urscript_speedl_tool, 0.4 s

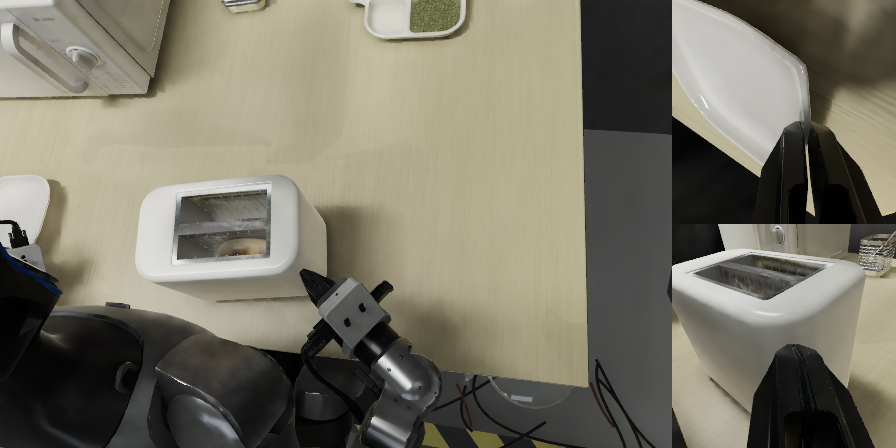R -146 560 114, -71 12 69, 70 11 70, 0. L -684 670 196, -34 80 49, -1 52 -85, 3. Camera 713, -19 94 30, 98 20 0

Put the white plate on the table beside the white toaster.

speedl(in_tool([0.000, 0.000, 0.000, 0.00, 0.00, 0.00]), a=5) # right
rq_move(255) # right
speedl(in_tool([-0.001, 0.002, 0.000, -0.01, 0.00, -0.01]), a=5) # left
rq_move(255) # left
